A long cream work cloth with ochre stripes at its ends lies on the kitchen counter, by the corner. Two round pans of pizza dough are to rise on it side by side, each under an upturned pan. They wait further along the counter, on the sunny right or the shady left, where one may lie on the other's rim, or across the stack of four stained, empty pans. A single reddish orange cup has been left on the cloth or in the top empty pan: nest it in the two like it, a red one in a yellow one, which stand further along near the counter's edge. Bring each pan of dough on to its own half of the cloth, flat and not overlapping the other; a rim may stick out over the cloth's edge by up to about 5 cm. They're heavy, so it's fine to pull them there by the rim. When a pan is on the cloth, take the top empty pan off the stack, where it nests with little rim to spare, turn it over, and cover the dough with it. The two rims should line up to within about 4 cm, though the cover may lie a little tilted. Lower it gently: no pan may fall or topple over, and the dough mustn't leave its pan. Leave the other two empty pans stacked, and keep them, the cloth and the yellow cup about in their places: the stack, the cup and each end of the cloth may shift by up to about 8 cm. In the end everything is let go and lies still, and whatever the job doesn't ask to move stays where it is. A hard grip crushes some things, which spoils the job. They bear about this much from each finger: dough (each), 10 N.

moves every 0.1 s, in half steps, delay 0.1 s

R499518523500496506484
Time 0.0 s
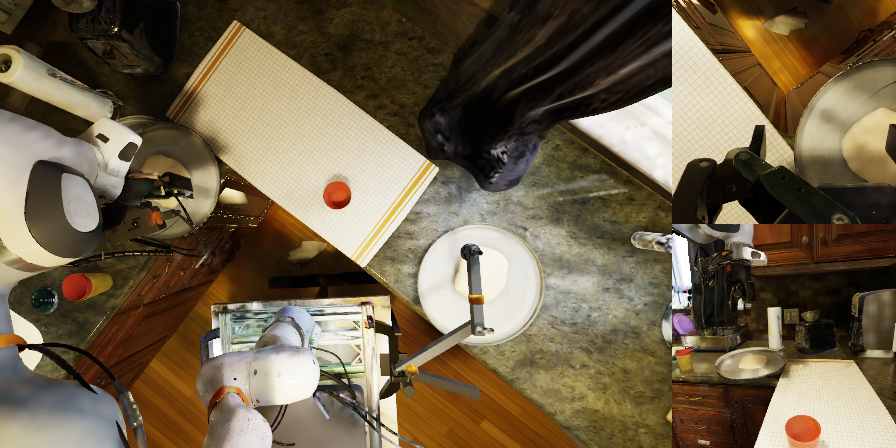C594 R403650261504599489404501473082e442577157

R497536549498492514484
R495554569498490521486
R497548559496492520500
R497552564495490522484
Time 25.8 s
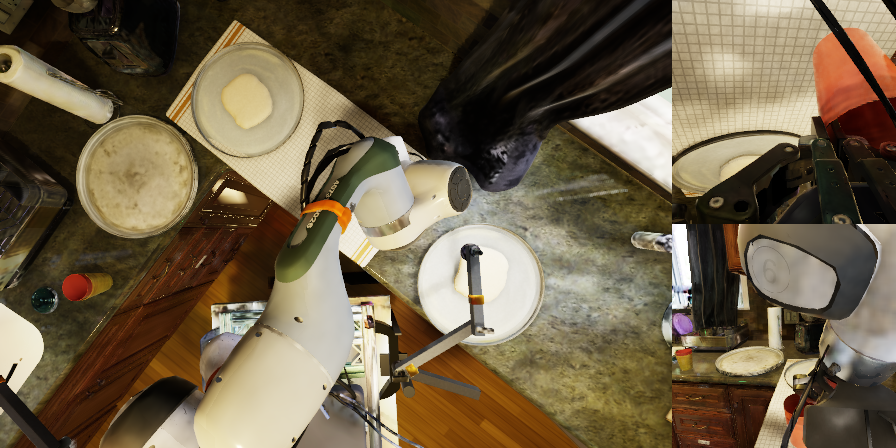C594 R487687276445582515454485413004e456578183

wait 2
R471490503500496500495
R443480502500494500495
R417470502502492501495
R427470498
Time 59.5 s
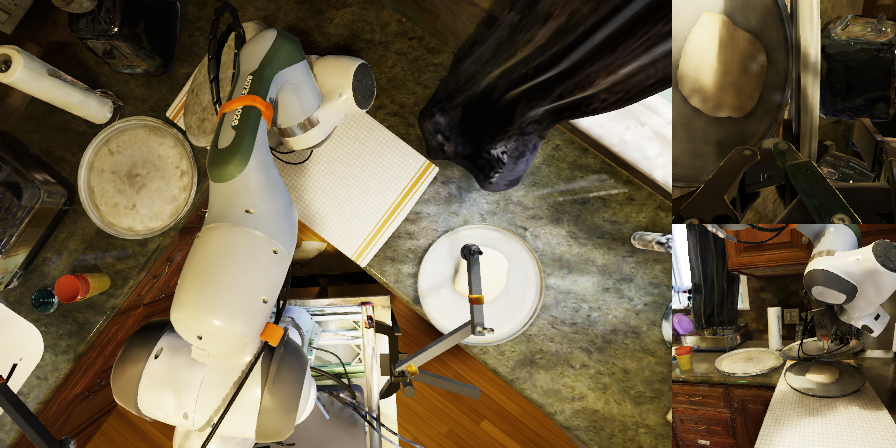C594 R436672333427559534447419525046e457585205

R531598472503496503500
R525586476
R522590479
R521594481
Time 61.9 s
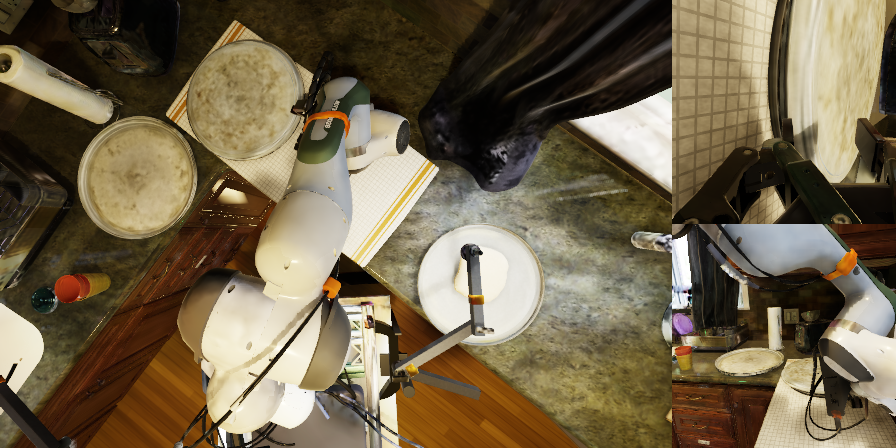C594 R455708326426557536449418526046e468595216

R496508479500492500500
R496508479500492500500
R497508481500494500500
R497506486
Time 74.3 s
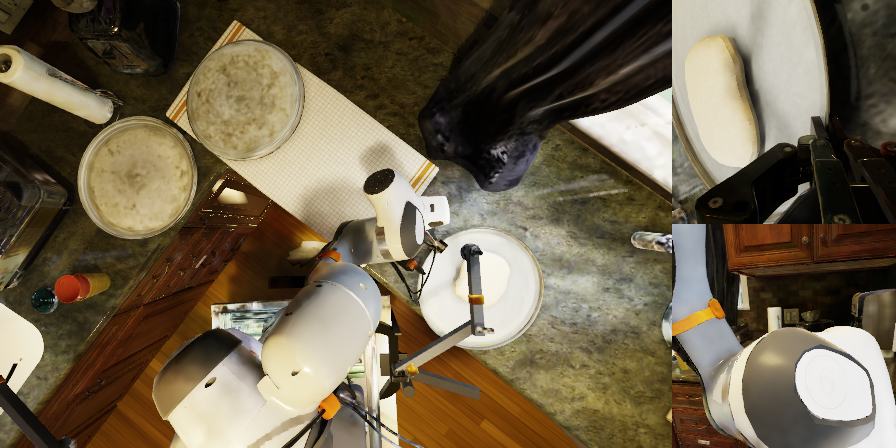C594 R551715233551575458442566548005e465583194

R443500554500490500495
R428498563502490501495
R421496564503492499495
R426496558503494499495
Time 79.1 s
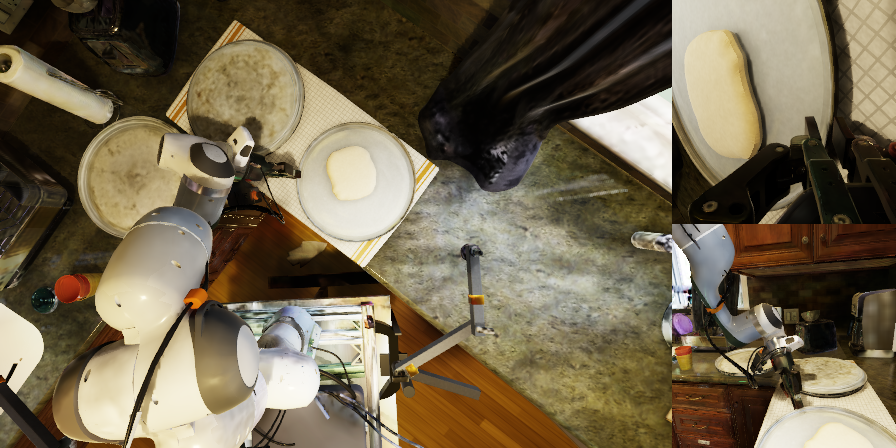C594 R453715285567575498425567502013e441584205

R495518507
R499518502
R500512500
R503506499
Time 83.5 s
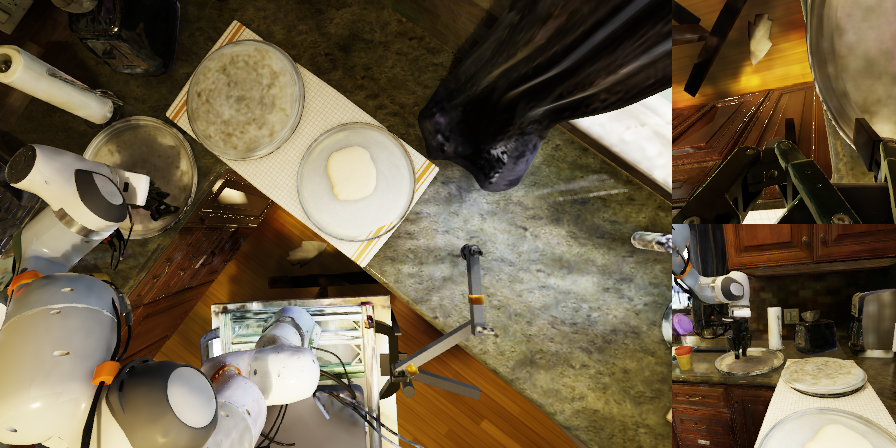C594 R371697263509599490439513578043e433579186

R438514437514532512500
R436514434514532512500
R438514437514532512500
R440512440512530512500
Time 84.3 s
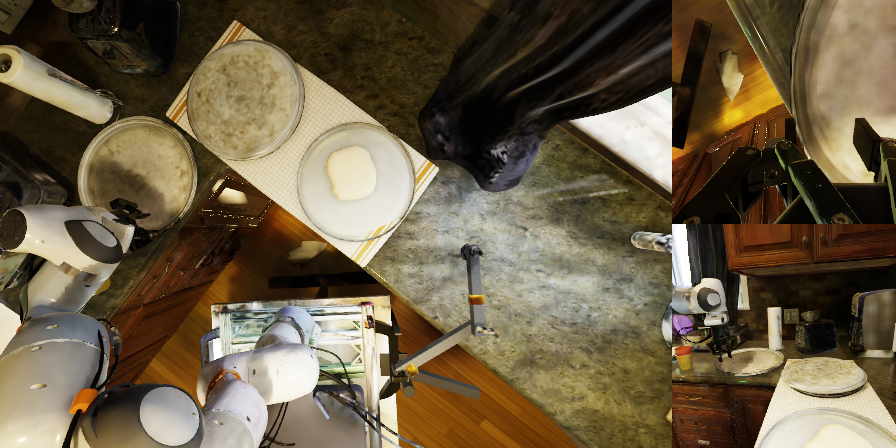C594 R353702249499600504460496591043e431578179

R475504472507514503500
R480504476506512502500
R483502480506510502500
R484502480506510502500
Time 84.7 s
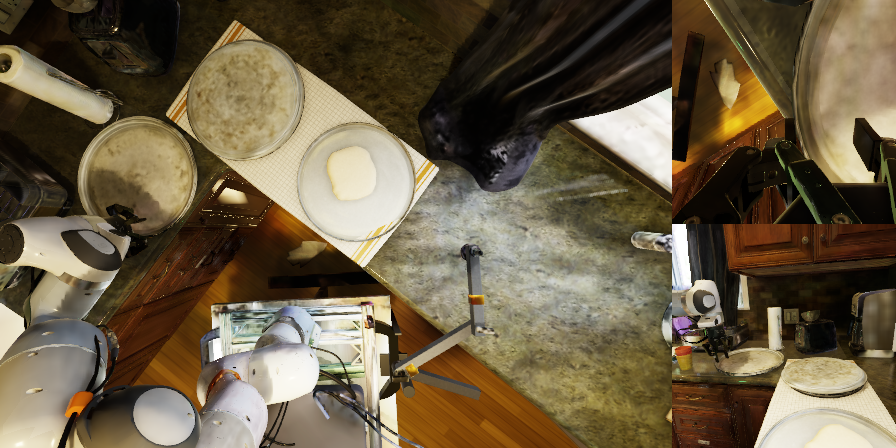C594 R349703246498600507466493594043e430578178

R484504482506510502500
R484504482506508502500
R487504484504506502500
R490502487
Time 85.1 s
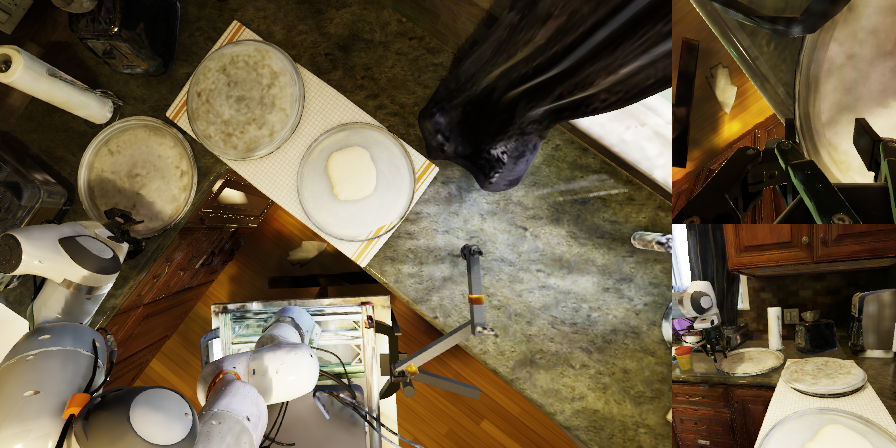C594 R347704244497599510469490595043e430578177

R493500491
R495500491
R497500492
R497500492
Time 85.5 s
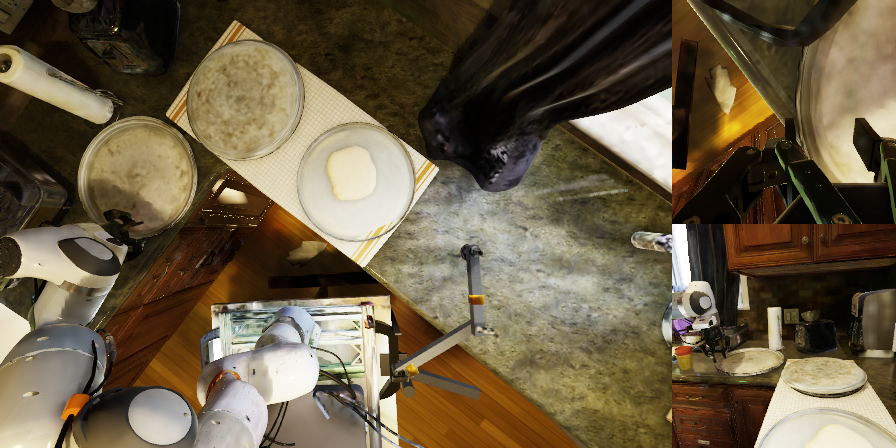C594 R347704244497599510470489595043e430578177

R496500494
hold
hold
hold
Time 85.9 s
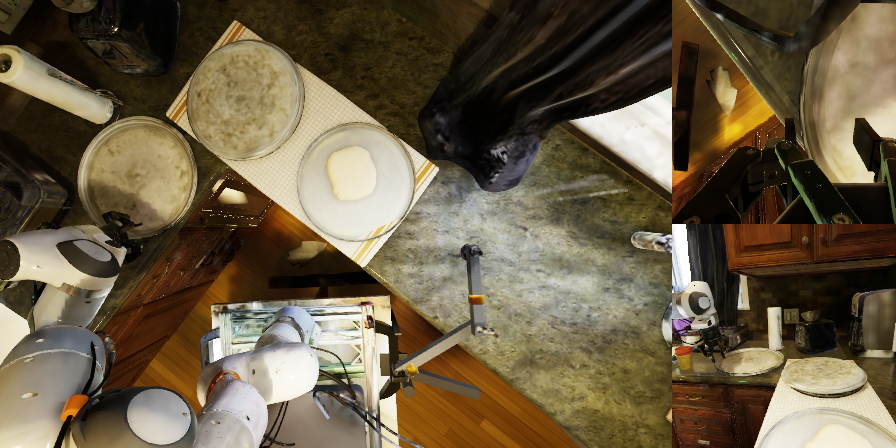C594 R346704243497599510470489595043e430578177

hold
hold
hold
hold
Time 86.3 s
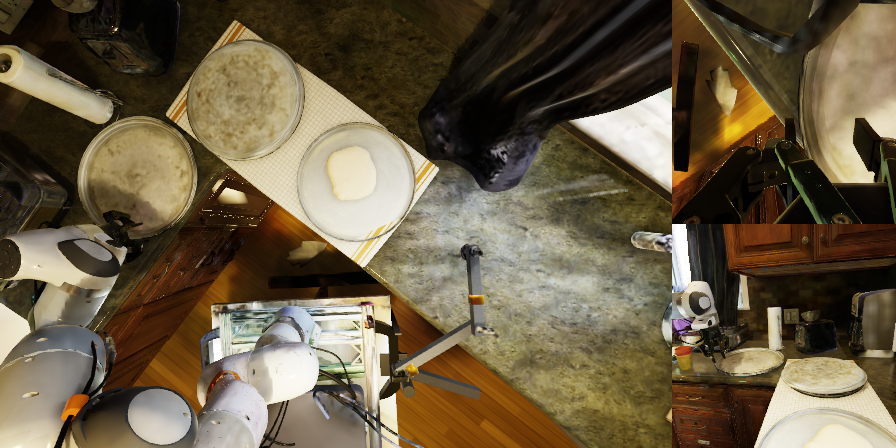C594 R346704243497599510471489595043e430578177

R501528498
R499556497
R500576496
R493586495
R491576496493500501500
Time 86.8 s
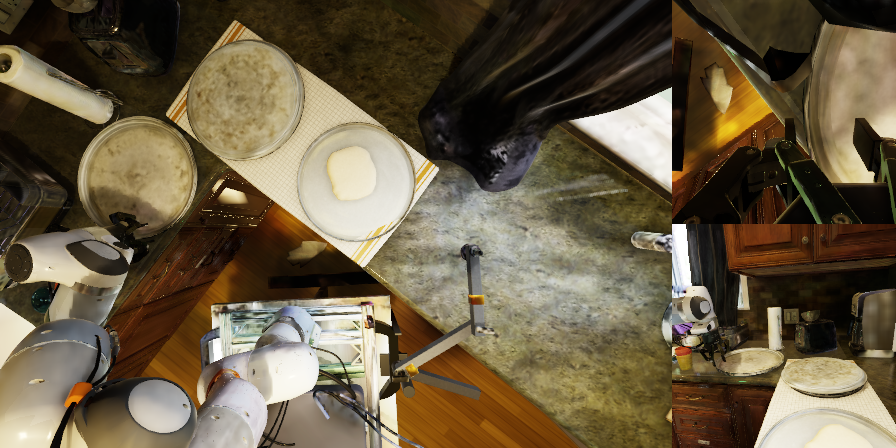C594 R347710243498599513470487595043e429578180

R489564500493500501500
R490544502495502502500
R490528504
R488514504497502503460
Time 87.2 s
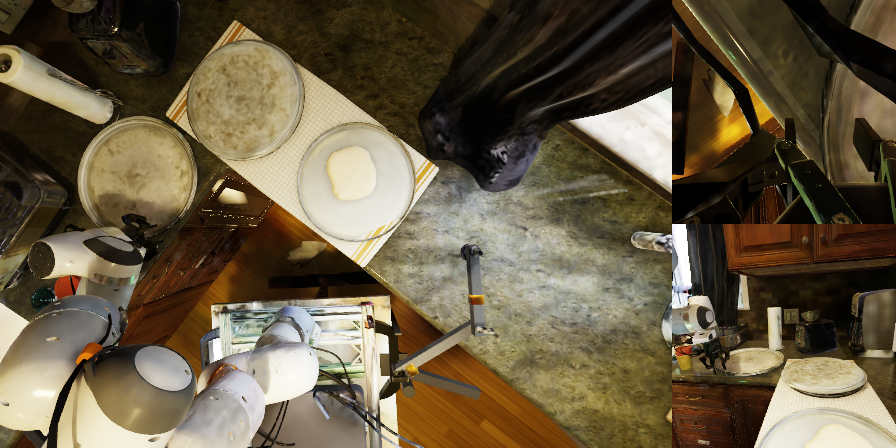C594 R348718242498599511470489595043e427580188

R488506504497500501460
R490506504497500501460
R491506501496500500468
R494510498496500498478
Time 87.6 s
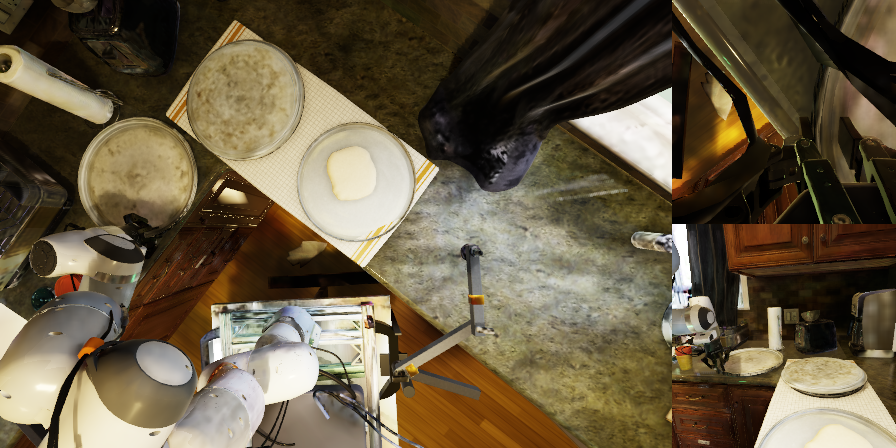C594 R347718243497599512471488595019e427580189

R495512496496500498484
R495510496496500498484
R495510496496500498484
R495510496
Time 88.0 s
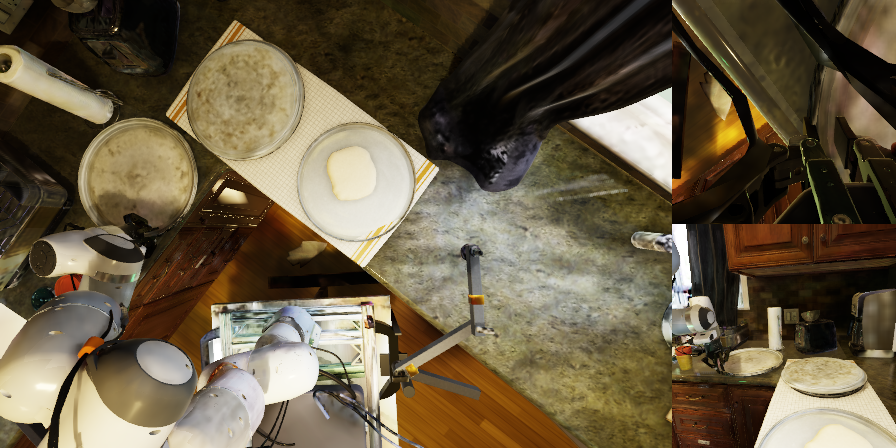C594 R346718243497599512470488595016e427580190

R498510495
R498510495
R498510495
R498508495
R498506495
R498496495
R498488495
R498472495
R498456495
R502428496
R504404502
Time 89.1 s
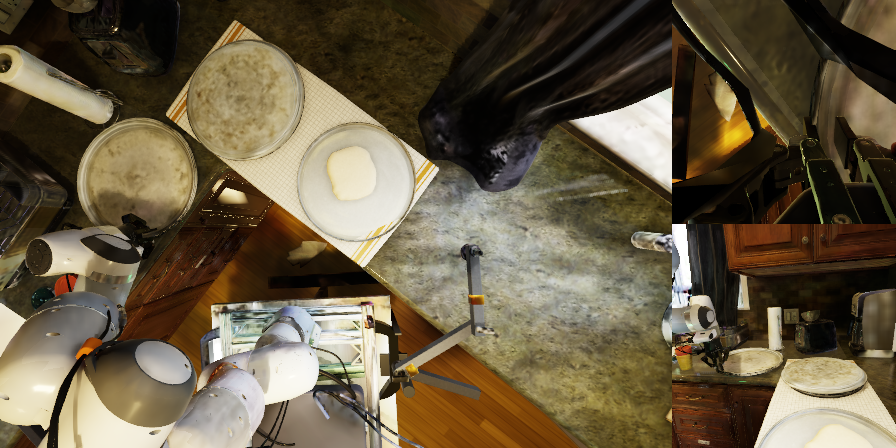C594 R345717242497599510471490595016e427580188

R508374501501498498490
R510352502501498498490
R512332498501498498485
R511322494500498500487
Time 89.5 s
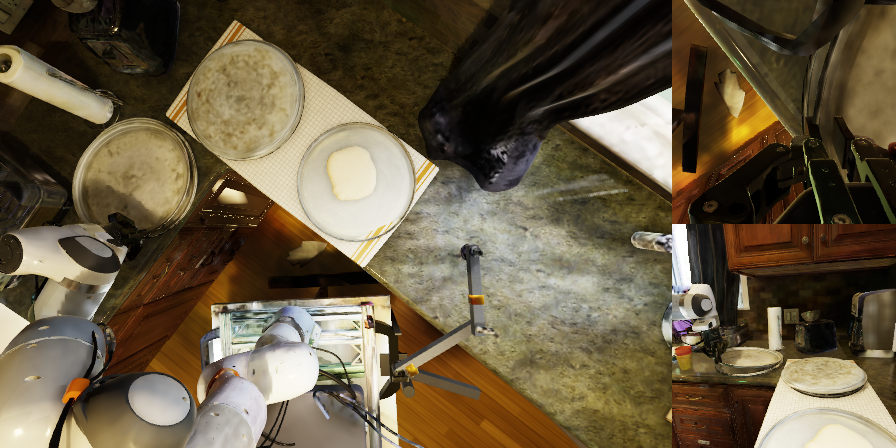C594 R345704242498600507471493596012e430578179

R514320488498498499488
R513322484496496498489
R512324481496496500491
R509326480495496502492
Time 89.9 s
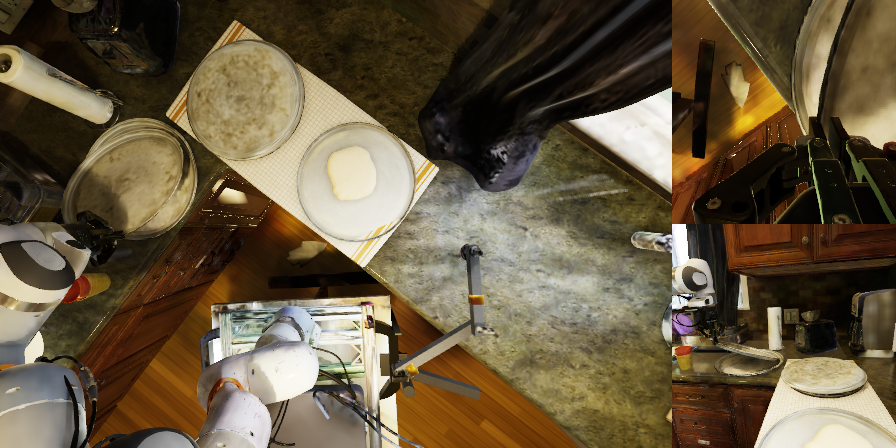C594 R346681242500600506472495596007e434577166

R506326481493496501493
R504326480492496503493
R502326479492496503494
R500326480492494503494
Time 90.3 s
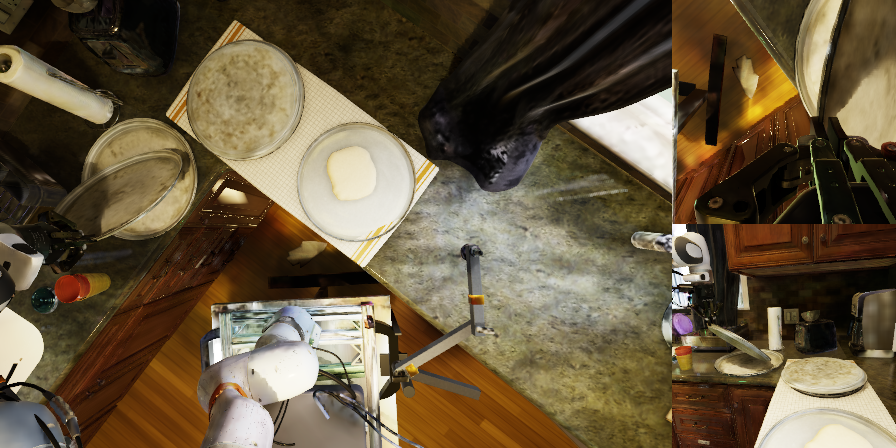C594 R347658240502600503473498596005e436577160

R498370484494494504495
R494412489498494506495
R495450491500494506495
R497470492498494506495
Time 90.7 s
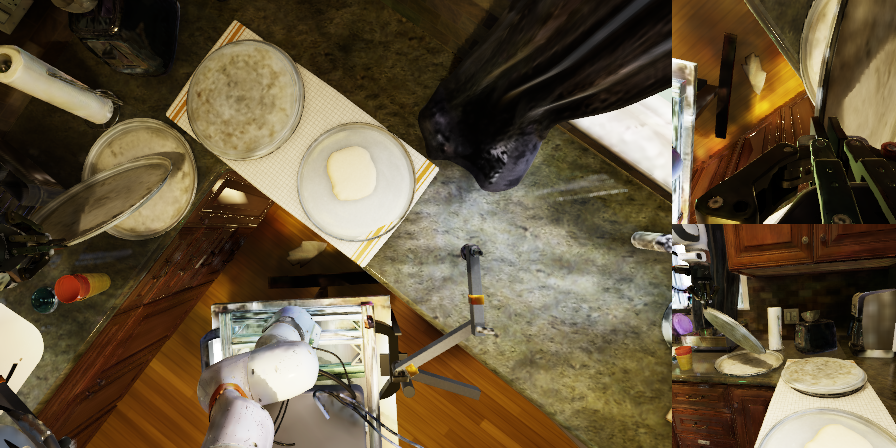C594 R348643239503600501472500596005e437577160

R496474494498494506495
R496474494500496506495
R495476496500496506495
R499480497
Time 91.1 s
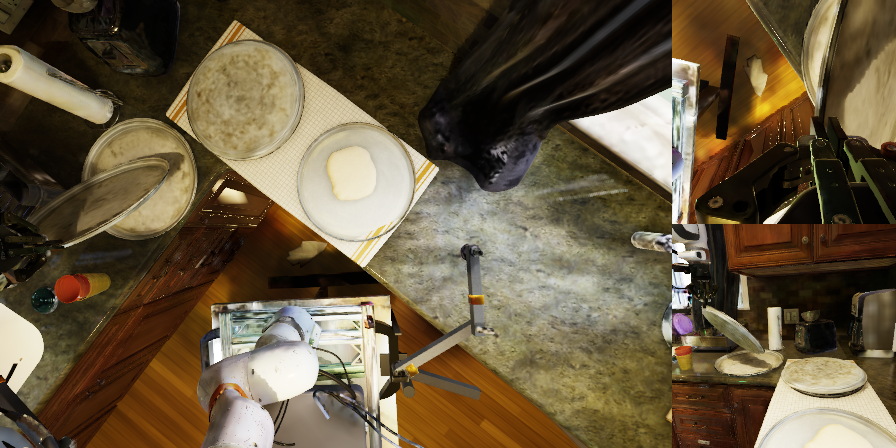C594 R347641238501600499471501596005e437577160

R503488497
R507494499
R504498500
R504502500
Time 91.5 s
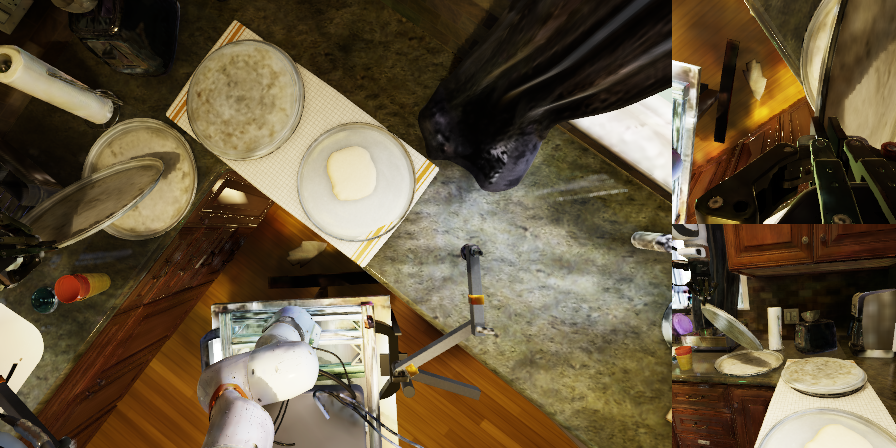C594 R347639238500600499470501595005e437577159

R503504499
R503506499
R501506498
R528492501501494498495
R555478504499486497495
R578464505498480499495
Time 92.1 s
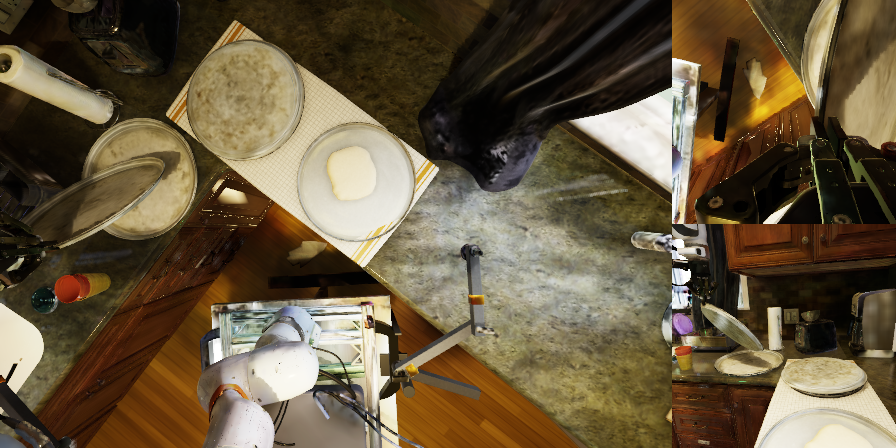C594 R349638238500600499468501595005e437577158

R568466504500484500495
R570466503499482502495
R574468500498480499495
R582466502498478499495
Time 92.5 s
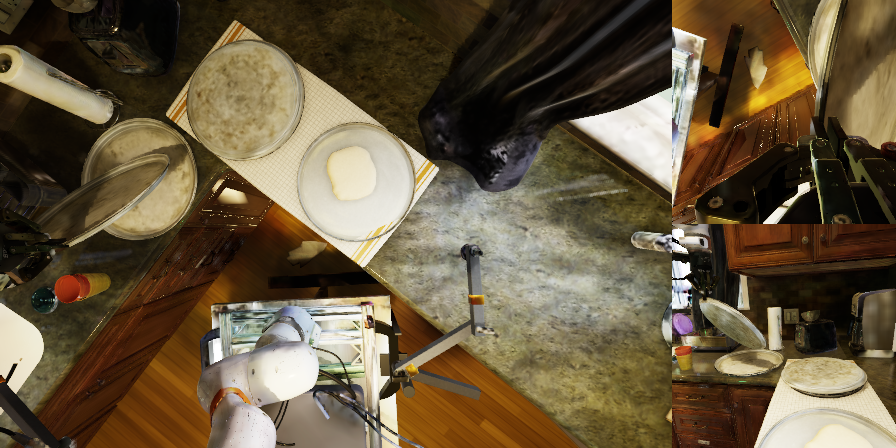C594 R359633239501600498460502591005e440577154

R564474503498482499495
R568472504498482499495
R573474507496478498495
R584470511497476497495
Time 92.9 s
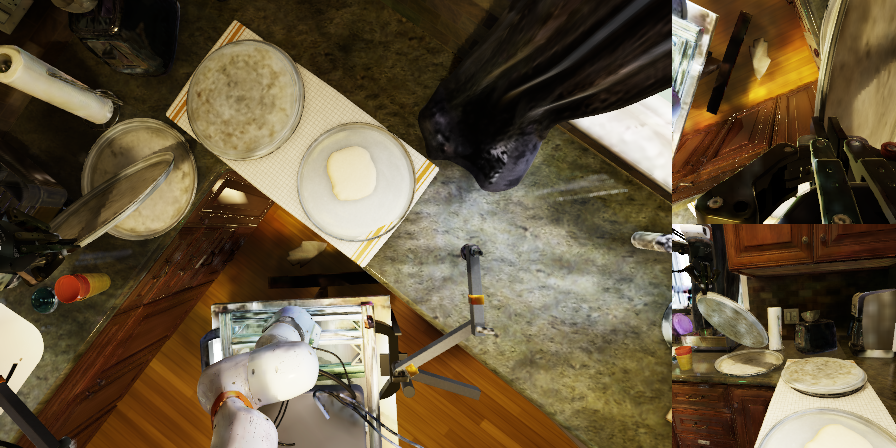C594 R370628239501600497451504587005e443578150

R566478513499482497495
R572478515498482495495
R577478517499478493495
R589474520498476490495
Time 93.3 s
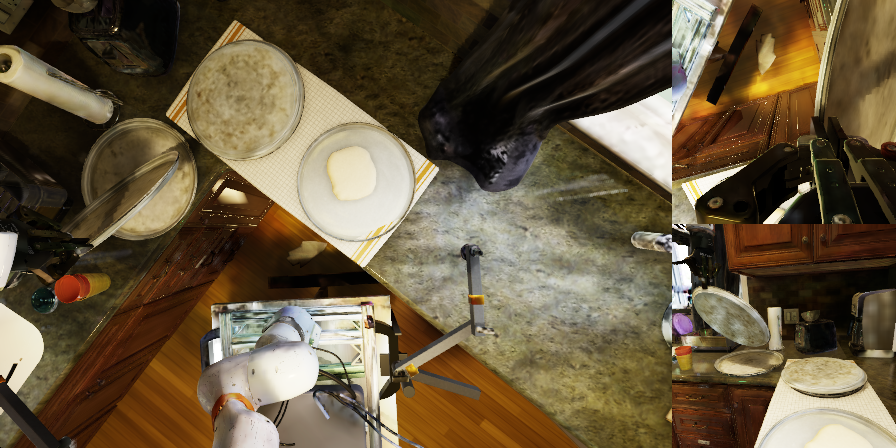C594 R380624240501600494442505581005e445579148

R569480520499482491495
R571478523499482491495
R576476525498478490495
R588472528496474490495
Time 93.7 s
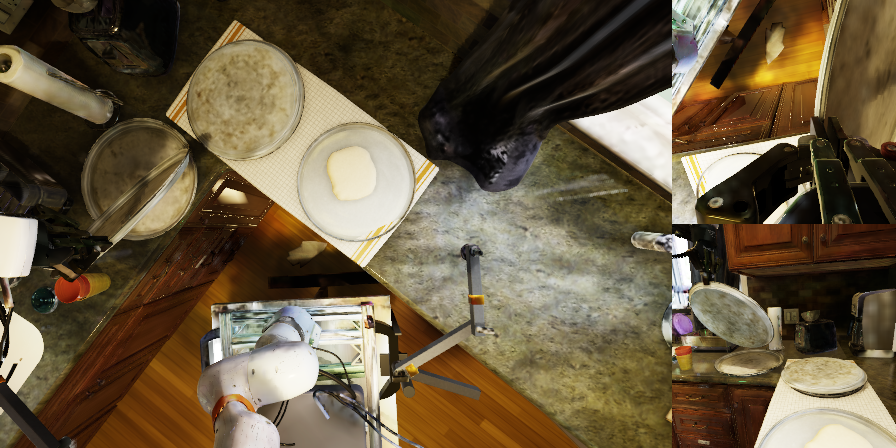C594 R391621241504600493434508574005e447579146

R596470534495474487495
R598470535495474487495
R597472537495474487495
R595476538493472486495
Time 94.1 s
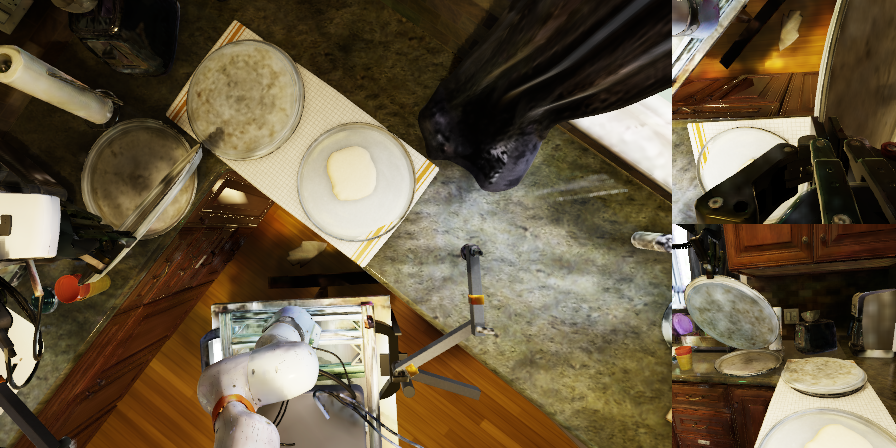C594 R405618243508599491425512565005e448579147

R596478540494472484495
R594480544493472482495
R593482548493472482495
R594486550491472481495
